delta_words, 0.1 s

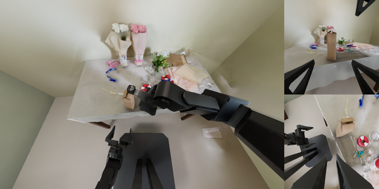R 1 366 151, -41 90 14, 32 0 95, 23. L -119 526 61, 16 -14 98, 99 1 -16, 99. Base. Camera 630, 0 86 50, 100 0 0

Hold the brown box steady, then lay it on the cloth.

R right 0 open 1 L right 0 B510501498
